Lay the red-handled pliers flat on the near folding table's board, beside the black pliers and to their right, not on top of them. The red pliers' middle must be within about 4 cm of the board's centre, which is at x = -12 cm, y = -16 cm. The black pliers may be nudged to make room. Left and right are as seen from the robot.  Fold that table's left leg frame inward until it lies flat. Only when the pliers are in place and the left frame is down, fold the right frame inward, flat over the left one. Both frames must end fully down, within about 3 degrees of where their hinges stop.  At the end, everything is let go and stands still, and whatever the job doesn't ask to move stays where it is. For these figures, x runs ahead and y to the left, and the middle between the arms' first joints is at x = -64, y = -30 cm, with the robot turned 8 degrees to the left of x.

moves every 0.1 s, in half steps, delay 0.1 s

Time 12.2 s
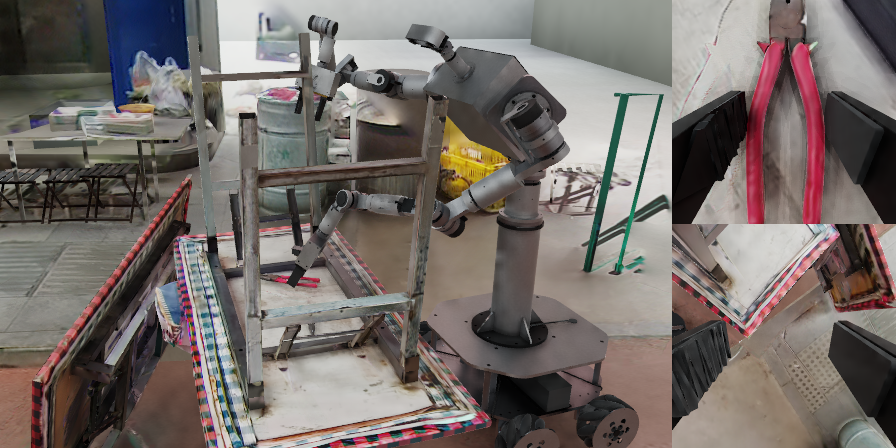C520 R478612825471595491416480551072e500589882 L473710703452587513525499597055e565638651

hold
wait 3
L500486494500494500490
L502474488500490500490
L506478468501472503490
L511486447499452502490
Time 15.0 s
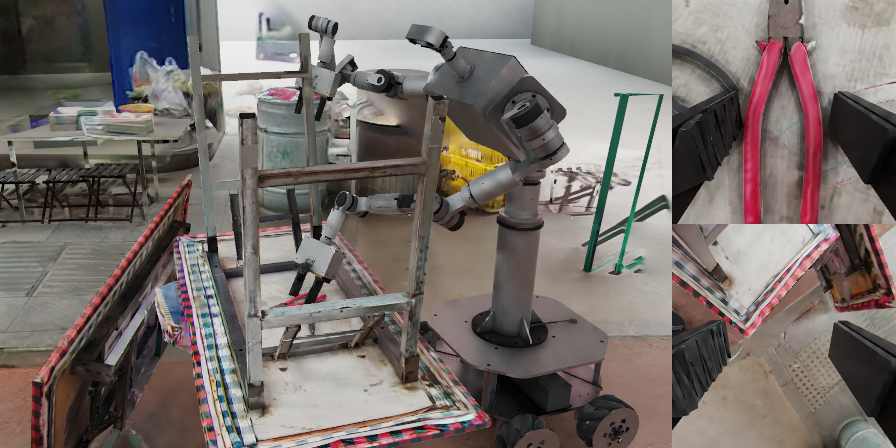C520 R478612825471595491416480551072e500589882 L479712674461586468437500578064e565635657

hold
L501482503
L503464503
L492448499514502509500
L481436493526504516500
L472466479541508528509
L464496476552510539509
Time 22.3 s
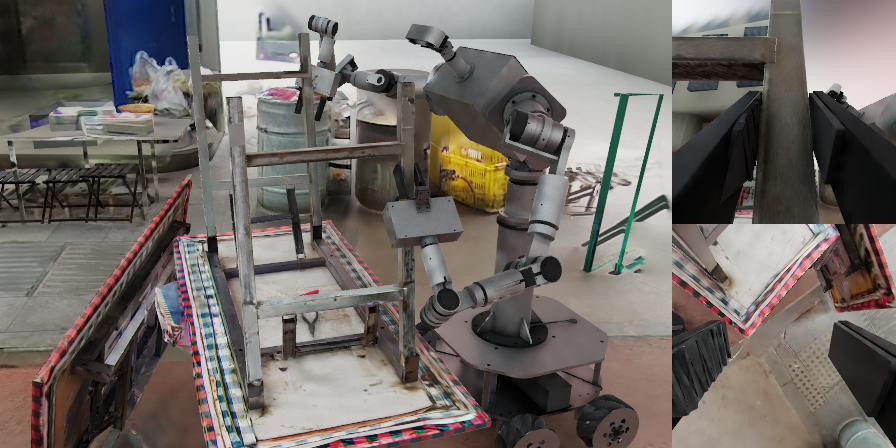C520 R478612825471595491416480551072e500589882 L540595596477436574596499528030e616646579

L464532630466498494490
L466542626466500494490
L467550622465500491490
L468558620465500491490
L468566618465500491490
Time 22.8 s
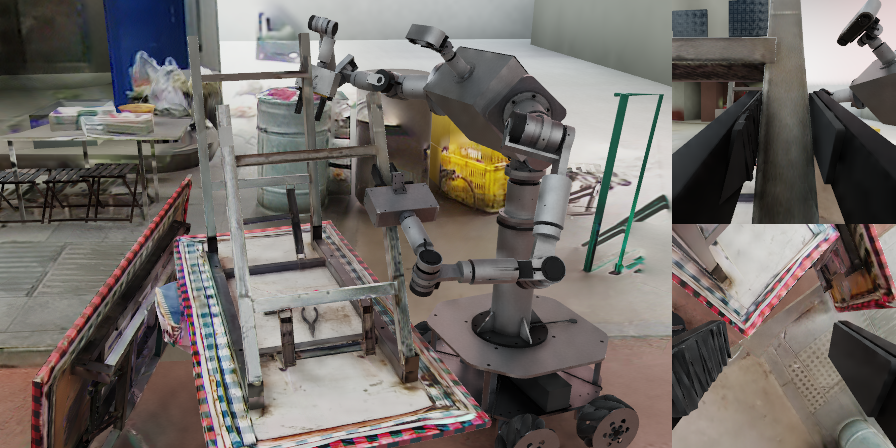C520 R478612825471595491416480551072e500589882 L530605630472465590596499529031e618646579

L471574611467500492490
L473582607467500492490
L473586601465500491490
L474594597465502491490e468486494
L478602588467502492490
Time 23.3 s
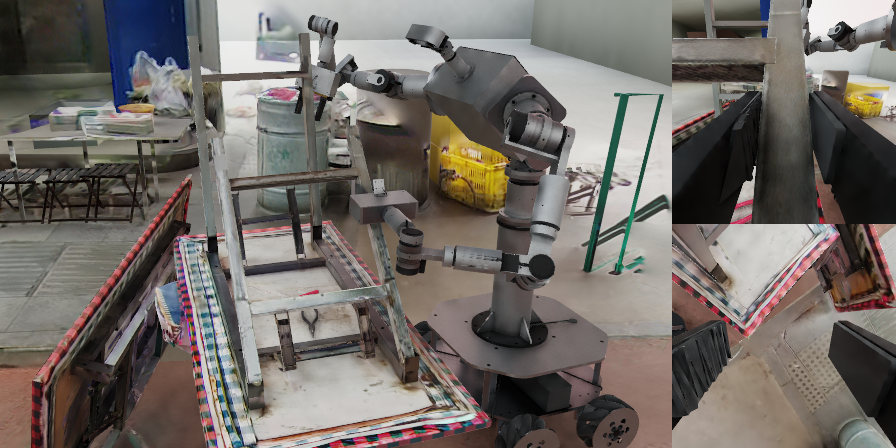C520 R478612825471595491416480551072e500589882 L521628659470498596596499530031e612646580

L482608583465502491490
L483612575465500491490
L483616568467500490490
L486622561467502490490
L489624553466502489490
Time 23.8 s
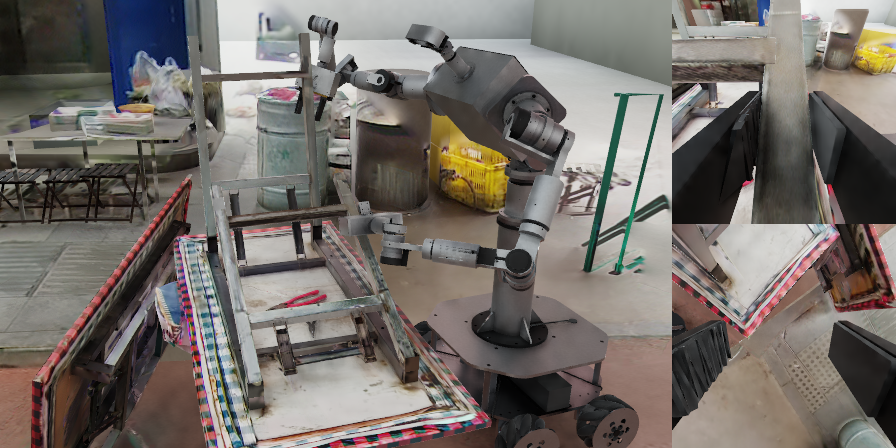C520 R478612825471595491416480551072e500589882 L516658678472531591596500529031e602644582

L490624543467500490490e451490518
L493624536469500493490
L497610525471500491490
L497594518477500493490
L498572512483500494490
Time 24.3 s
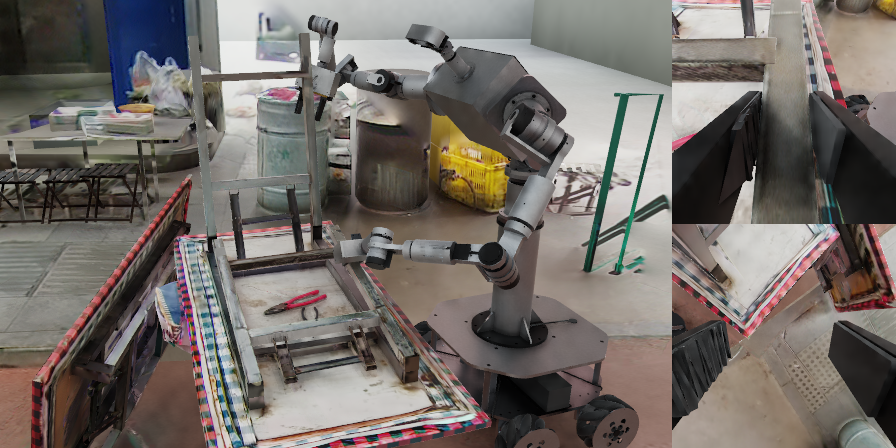C520 R478612825471595491416480551072e500589882 L514690687476558578596500529031e590643588

L501556509487502495490
L500536504491500496490
L501524503494500498490
L501510503
hold
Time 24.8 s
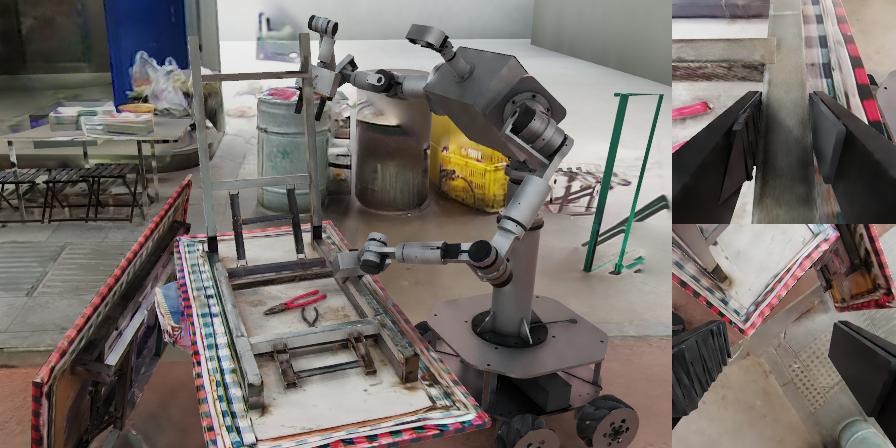C520 R478612825471595491416480551072e500589882 L514702688479566572596500529031e586644592

hold
hold
R499500491495496496500 L499498502500500500515
R497500484490490492500 L499498502500500500515
R494498470477480487500 L501482503502498501537
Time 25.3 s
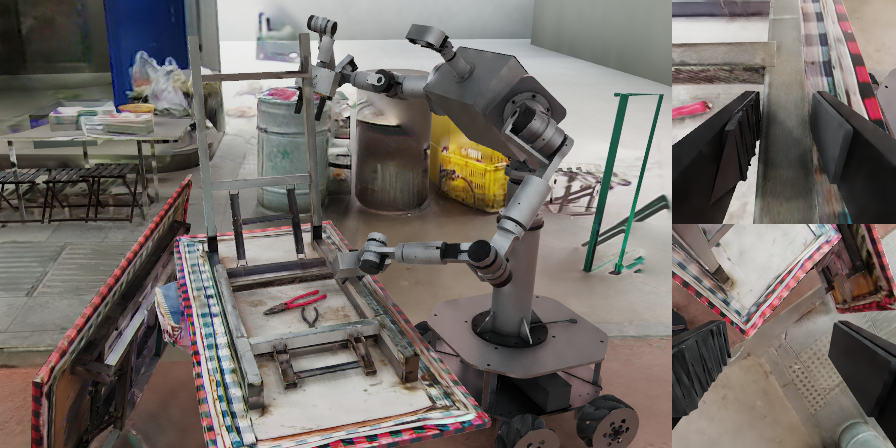C520 R478612825473596488415482549072e500591881 L513702688479567571596500528041e586643592

R492498459466474483500 L504472501503498499526
R487498448455470479500 L515446506504500501507
R485498443448468479500 L526424510507502505500
R485500448443470481500e512582474 L559430518512504509500
R485502454440474484500e526578482 L588444527515504512500
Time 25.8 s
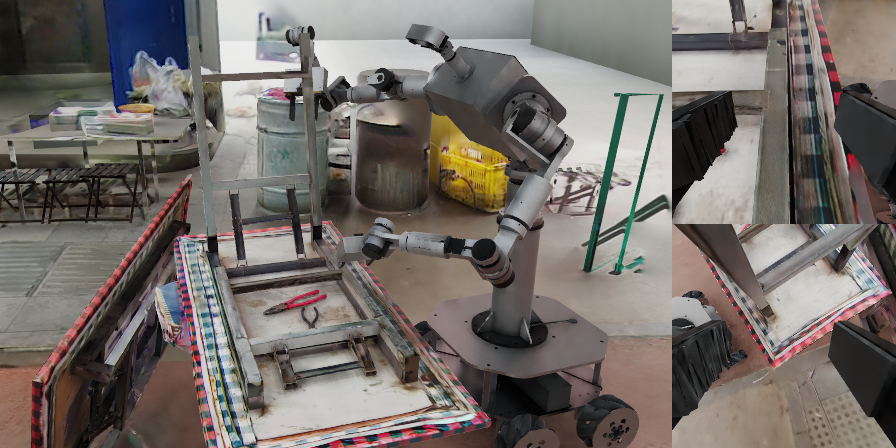C520 R475611812497586449404511525072e497609873 L517688690476562575596503528073e589641587

R491512467441478482500 L602474530514506509500
R493510467437478485500 L598492530511504506500
R495510473435482486500 L581504524507502503500
R496512477434484488500e541576464 L565506520
R501516481433486490500e551572468 L543508512e516496491
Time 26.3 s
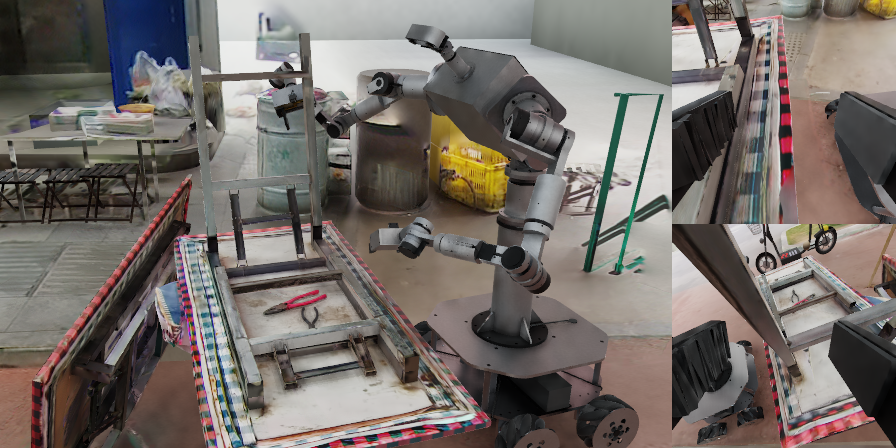C520 R472613803520543412404528491072e504632862 L540683697475553581596507525073e602642581

R507522488437490487500 L529504509
R509522488434494488500 L514502503
R511522489433496490500 L506500502
R512520490433498492500
R512520492433500492500e545548431
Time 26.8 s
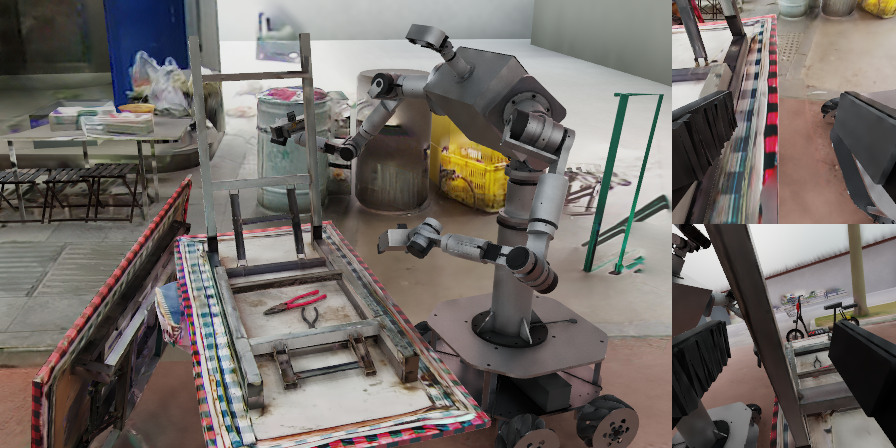C520 R474619800528483406408523468072e516650848 L544683699475553581597507525073e605642580

R514520492433504492500e547542432
R515522493435508491500
R513520494441510493500
R511516493446510495500
R507512494456510497500
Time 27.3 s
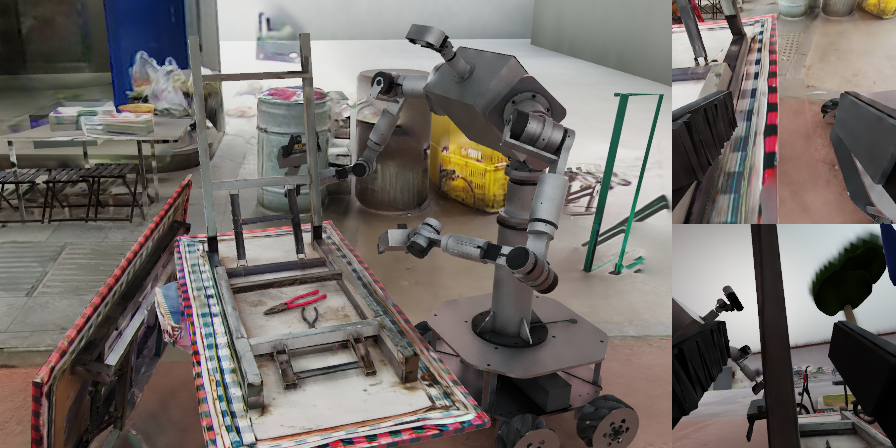C520 R478624798521432430407507465072e526659829 L545683699475553581597507525073e605642580

R504510495465510497500
R503506497477506498500e513504481
R503502497485504499500e510504495
R503502499494502500500
hold
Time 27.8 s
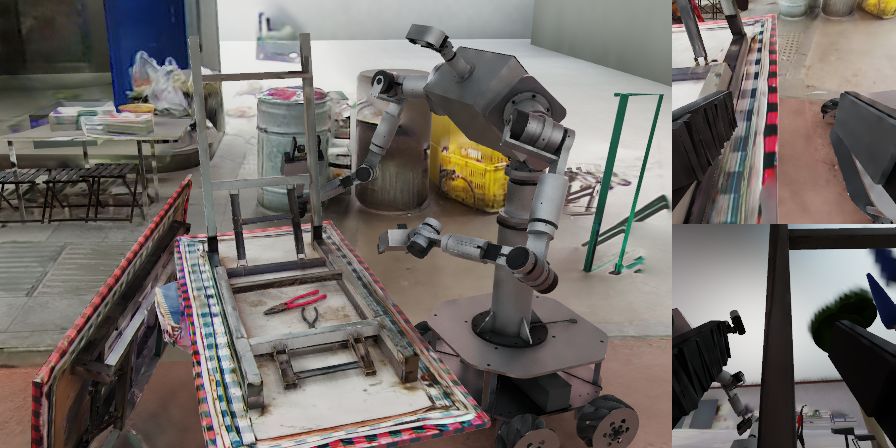C520 R479625797516416448405500470072e529661820 L545684699475553581597507525073e605642580

hold
hold
R506498485500500500493
R511496470500500500493
R517494455500500500479
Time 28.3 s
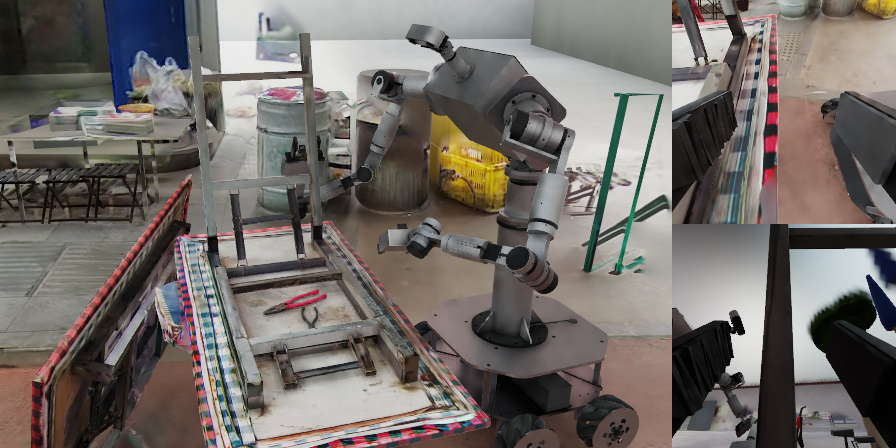C520 R480625795516416448404500470067e530661819 L545684699475553581597507525073e605642580

R521492444500500500480
R517492455498500499493
R511494472e520504499
R505498487500500500460e511504511
R503502497502498501460
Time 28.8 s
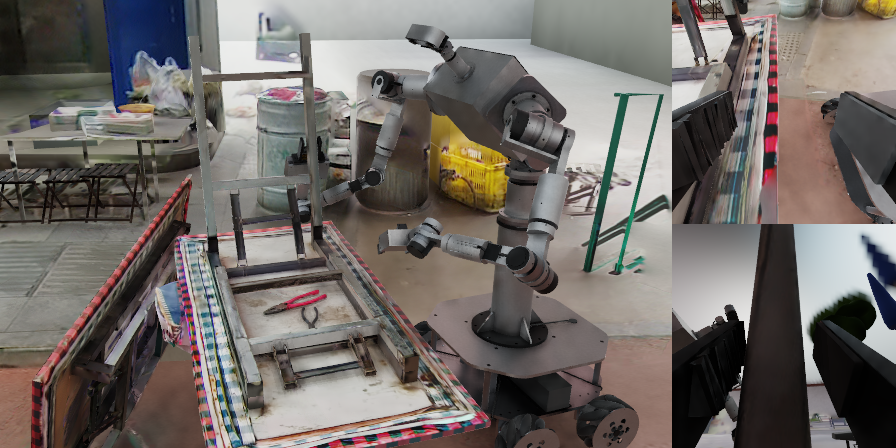C520 R483623785516416449405500470040e536663814 L545684699475553581597507525073e605642580

R500500500500500500470
R500500500500502500470
R500500500500500500470
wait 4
R503498493504502501490
R504496482507502503490
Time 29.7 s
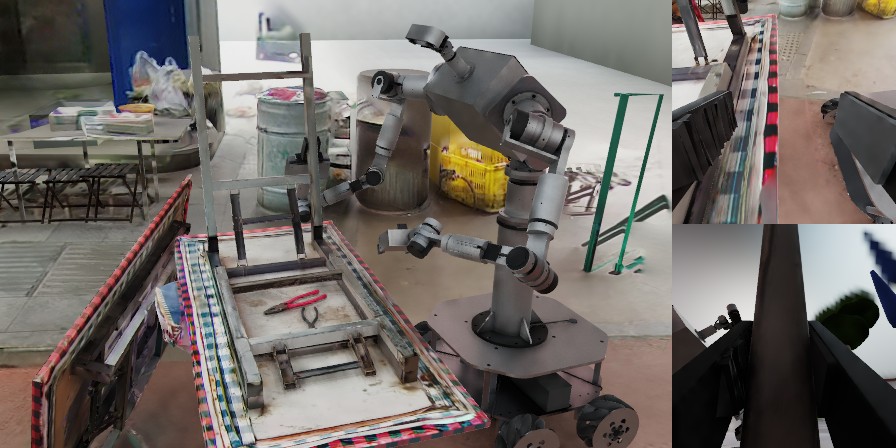C520 R484623784517416448405500469031e537663815 L545684699475553581597507525073e605642580

R511496466515500506490
R516496452521500508490
R521498431528500511490
R526500418533502510490e524506522
R529508411536502511490e524506526
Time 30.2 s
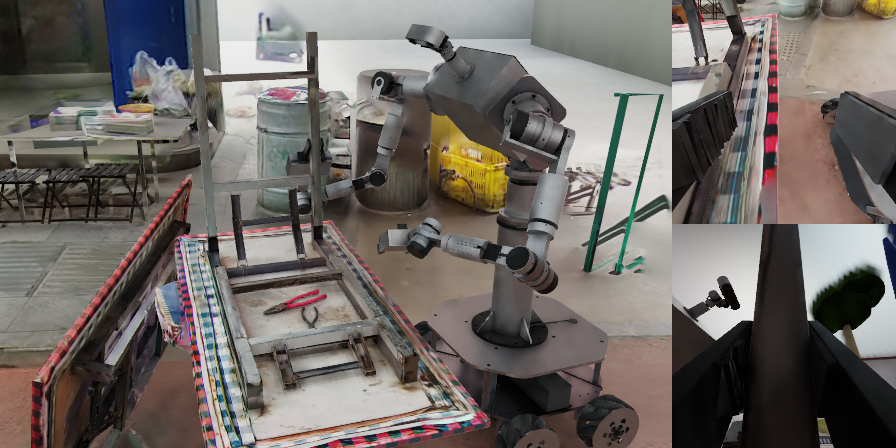C520 R488622772521429433405500469031e540664816 L545684699475553581597507525073e605642580

R532516408539500515490
R531524407540498513490
R530528409538500512490
R529536411538500512490
R528544414540500513490
